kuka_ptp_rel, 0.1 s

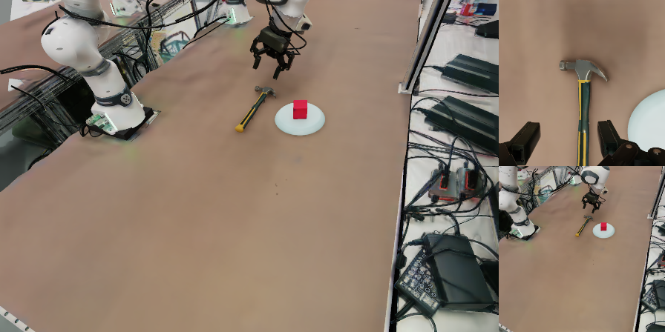R joints 18 29 10 -99 5 106 -65, 485 286 138, -37 0 -93, 93 1 -37, 63. Camera 851 -533 646, -34 57 -75, 91 41 -11

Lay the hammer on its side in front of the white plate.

PTP_REL {A1 0.01, A2 0.09, A3 -0.01, A4 -0.04, A5 0.00, A6 0.08, A7 0.00}
